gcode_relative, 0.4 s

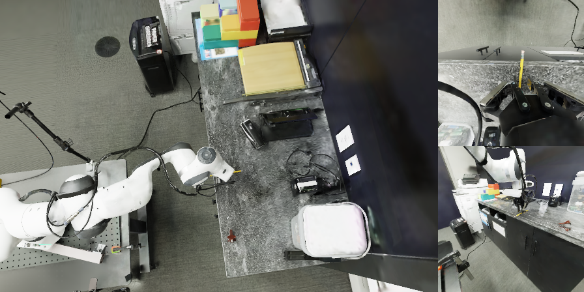R 799 176 30, 14 1 -99, -7 100 0, 30. Camera 768 -132 1427, 3 30 -95, 100 -10 0

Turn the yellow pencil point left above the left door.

G91 G1 X1.9 Y0.0 Z-8.9 A0.1 B0.4 C0.1 S30.3
